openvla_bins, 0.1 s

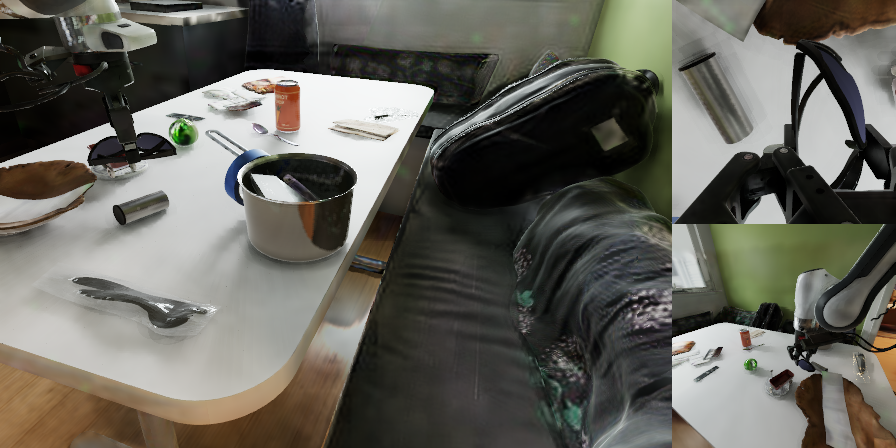R -354 -124 734, 4 85 52, -48 -44 76, 51. Camera 356, 4 -86 -50

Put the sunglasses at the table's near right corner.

133 131 123 128 131 129 30
